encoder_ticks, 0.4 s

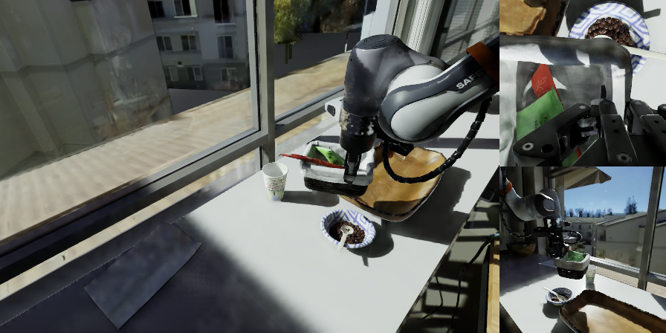R joints 6 -7 -11 -144 -15 140 -8, 470 -56 211, 6 -14 -99, -25 96 -15, 11. Camera 317 548 661, 51 -65 -56, -81 -58 -6
2121,1968,1927,415,1879,3640,1953,11

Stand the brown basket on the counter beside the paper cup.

2165,2058,1973,516,1929,3603,2012,0
